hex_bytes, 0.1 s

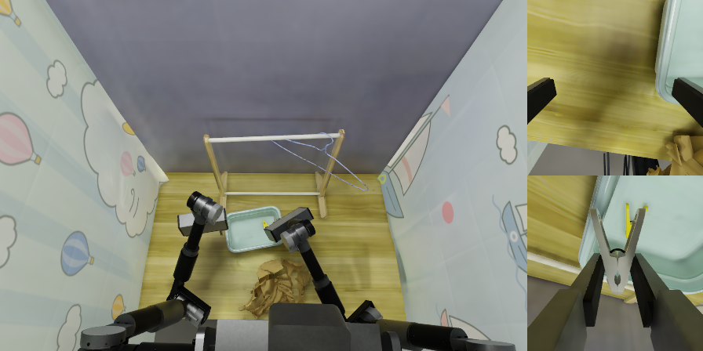R 39 1182 396, -27 89 36, -84 -3 -54, 17. L -211 1153 340, -2 100 -5, 99 3 17, 82. Camera 1307, -1 89 45, 100 1 0

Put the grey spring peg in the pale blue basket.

7838F88A57F37A27FEDD5800800800800800800000
